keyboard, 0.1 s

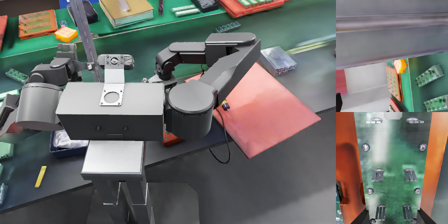R -16 851 801, 0 100 -1, -42 1 91, 39. L -372 671 813, 4 35 93, 0 93 -35, 100. Camera 928, -1 78 62, 100 1 0

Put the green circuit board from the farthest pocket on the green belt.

R> a1 f2 w3 x39 L> x1
